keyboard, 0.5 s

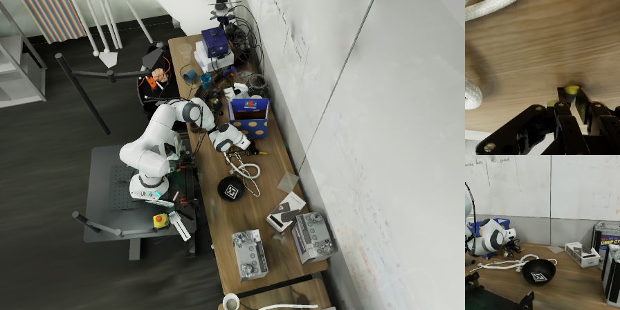R 158 1965 1031, 62 79 -6, 10 0 100, 13. Camera 1980, 0 89 46, 100 0 0

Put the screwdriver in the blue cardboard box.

> a4 r95 w2 q10 j5 x13
